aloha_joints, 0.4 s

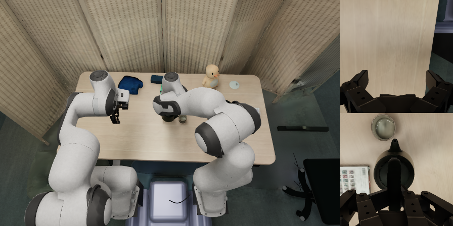R joints 8 3 19 -138 3 144 90, 451 -19 158, 4 7 -100, -94 35 -1, 0. L joints 0 -40 -1 -153 -1 113 44, 335 241 308, 1 0 -100, -100 0 -1, 85. Camera -174 -26 1245, 48 0 -88, -3 -100 -1
[-0.005, -0.695, -0.019, -2.670, -0.016, 1.979, 0.768, 1.00, 0.131, 0.045, 0.334, -2.415, 0.049, 2.522, 1.571, 0.00]

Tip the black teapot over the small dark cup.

[-0.005, -0.695, -0.019, -2.670, -0.016, 1.979, 0.768, 1.00, 0.162, 0.183, 0.321, -2.321, -0.095, 2.494, 1.725, 0.00]
